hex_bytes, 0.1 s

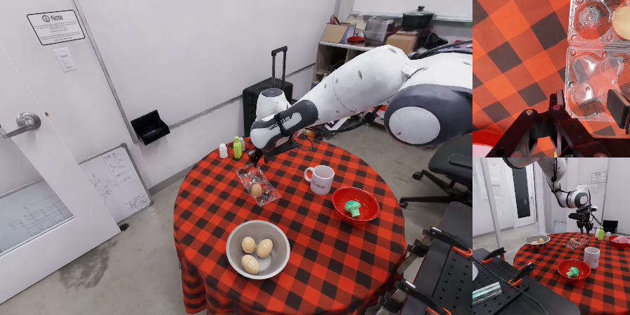R 61 651 762, -9 99 14, -88 -1 -48, 49. Camera 760, -4 63 78, 100 7 0

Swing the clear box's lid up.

8027FF857800800800718
